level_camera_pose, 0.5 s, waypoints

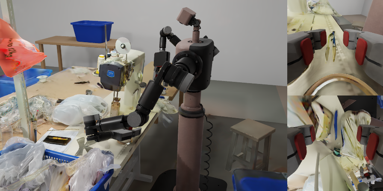R 129 738 2254, -7 93 -37, 60 -26 -75, 106. L -51 828 1663, 48 29 83, 86 3 -51, 47. Camera 847, 0 34 94, 100 0 0
R532685814493593463560474425106 L487707666548529583586503449047

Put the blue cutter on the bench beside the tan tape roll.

L485702665545530584587504452048
